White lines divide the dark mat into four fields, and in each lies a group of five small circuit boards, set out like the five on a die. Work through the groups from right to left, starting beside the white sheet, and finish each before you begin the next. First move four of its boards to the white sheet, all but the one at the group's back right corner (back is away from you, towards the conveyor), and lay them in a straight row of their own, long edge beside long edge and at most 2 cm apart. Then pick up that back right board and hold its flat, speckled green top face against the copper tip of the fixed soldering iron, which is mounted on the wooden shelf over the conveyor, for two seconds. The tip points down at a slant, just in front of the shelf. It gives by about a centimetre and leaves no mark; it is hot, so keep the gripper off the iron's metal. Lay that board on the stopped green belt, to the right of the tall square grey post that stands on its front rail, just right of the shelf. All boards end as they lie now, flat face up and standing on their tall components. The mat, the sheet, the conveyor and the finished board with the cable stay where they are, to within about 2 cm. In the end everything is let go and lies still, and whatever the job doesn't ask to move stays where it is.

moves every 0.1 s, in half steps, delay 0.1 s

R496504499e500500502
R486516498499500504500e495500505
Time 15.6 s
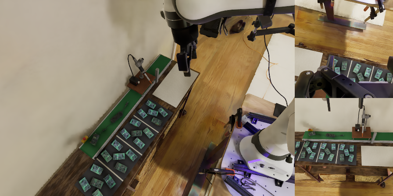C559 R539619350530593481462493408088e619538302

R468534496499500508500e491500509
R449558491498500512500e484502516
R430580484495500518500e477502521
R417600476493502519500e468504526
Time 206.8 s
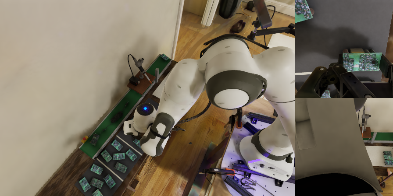C559 R489744319489599487574499433061e553585322

R530416545500508500490
R543434567500514500490
R553454582498520500490
R544476563498516500490
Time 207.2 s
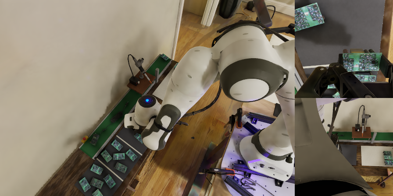C559 R491733325488599488572500430061e558576322

R542486562498520502490
R538492562498524502490
R539492570497530504490
R528490557497526504490
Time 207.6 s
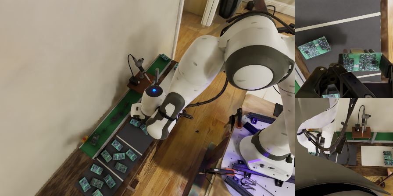C559 R498732337489599490564499423061e562573327

R530488561497528506490
R529486565499532506490
R534486574499534506490
R526488558499528506490
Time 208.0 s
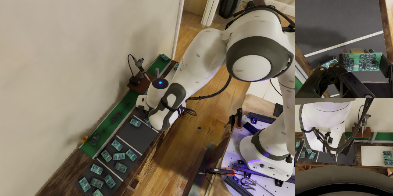C559 R504732347488599491553499415061e565573332

R528488560499528506490
R529488565499532506490
R532488573499534506490
R526488560499528506490
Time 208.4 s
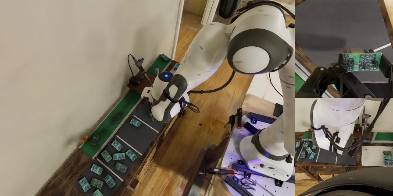C559 R510732358487599493540499409061e568572336

R527488564499528506490
R527488568499532506490
R530488577499534506490
R521488564499528504490
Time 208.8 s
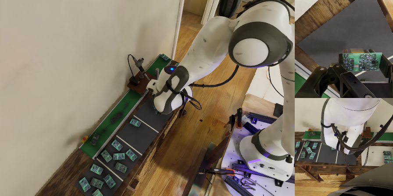C559 R515732368486599495527499404061e571572341

R520490570501528504490
R522490576501532504490
R522492586501534504490
R514494575501528506490
